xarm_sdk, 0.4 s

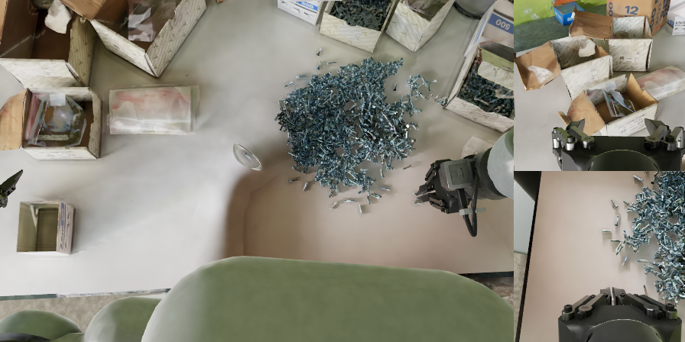R 296 -299 62, 0 16 -99, 97 23 4, 7. L 288 464 145, 75 -28 -61, -37 -93 -3, 89. Camera 107 -3 1021, 22 2 -98, 7 -100 0
right.set_servo_cartesian([296.5, -299.1, 61.5, 177.8, -9.2, 103.9])
right.set_gripper_position(63)
left.set_servo_cartesian([287.6, 463.9, 145.1, -177.5, -52.7, -23.5])
left.set_gripper_position(850)

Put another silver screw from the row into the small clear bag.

right.set_servo_cartesian([293.7, -317.2, 48.1, 178.8, -10.4, 95.9])
right.set_gripper_position(48)
